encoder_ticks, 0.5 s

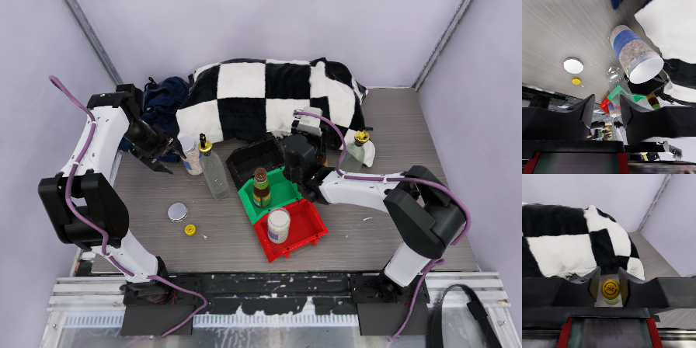R joints 44 99 53 37 68 -1, 399 -129 190, 92 -39 -7, -37 -91 17, 35. L joints 5 99 88 -73 11 -47, 318 274 164, 12 -19 -97, 77 -60 21, 52. Camera -114 15 854, 49 2 -87, -1 -100 -3
2554,3175,2652,2465,2819,2038,35,2106,3172,3052,1219,2175,1511,52

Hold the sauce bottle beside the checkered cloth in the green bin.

2539,3173,2662,2431,2888,2133,47,2106,3172,3052,1219,2175,1511,52
